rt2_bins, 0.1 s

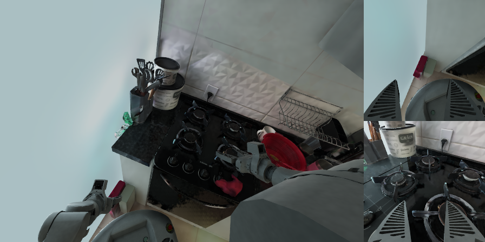R 295 -490 85, 76 -4 -64, -5 -100 0, 92. L 349 80 -183, 40 -14 -90, -34 -94 0, 119. Base. Head -26 48. Camera 60 -1 661, 58 -42 -70, -38 -90 22

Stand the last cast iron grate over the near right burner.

0 126 134 134 128 125 131 59 128 128 128 128 128 128 2 128 128 128 128 128
